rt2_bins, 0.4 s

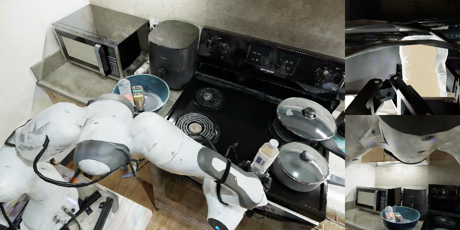R 426 -690 45, 93 -27 -25, 28 96 2, 59. Camera -129 -550 853, 60 27 -75, 42 -91 1

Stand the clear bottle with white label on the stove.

0 128 127 127 128 128 127 198
